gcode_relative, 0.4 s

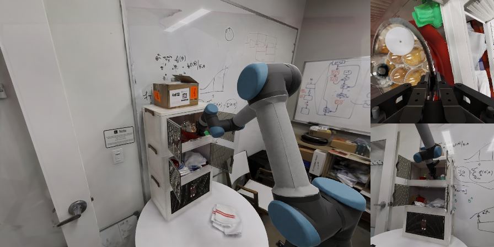R 755 -26 619, 64 -12 -76, -74 14 -65, 9. Camera -73 581 1016, 82 -49 -30, -52 -85 -1

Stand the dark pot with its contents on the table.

G91 G1 X-14.8 Y3.9 Z16.7 A0.0 B0.0 C0.0 S0.3
